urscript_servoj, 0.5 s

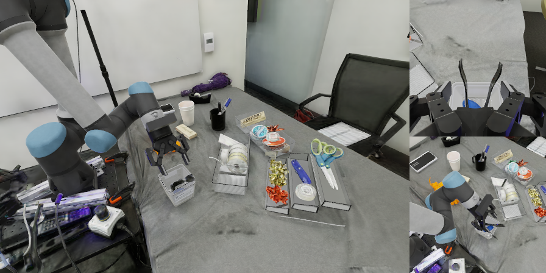R joints -216 -82 147 -187 -119 37, 351 -235 158, 10 -66 -75, -99 -15 0, 72. Camera 245 -734 616, 33 75 -57, 89 -44 -7
servoj([-3.7699, -1.4316, 2.5703, -3.2672, -2.0698, 0.6493])
rq_move(39)

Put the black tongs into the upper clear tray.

servoj([-3.8431, -1.8591, 2.3391, -2.4051, -1.8383, 0.6865])
rq_move(0)
